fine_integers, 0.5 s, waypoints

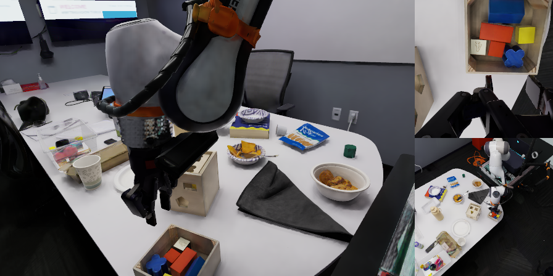R 420 391 155, 4 4 -100, -33 94 2, 44. Camera 68 550 483, 68 -60 -42, -68 -73 -8
41993,39058,15532,-5219,30514,448,4445

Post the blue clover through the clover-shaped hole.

41321,41996,10912,-4819,30974,142,4432
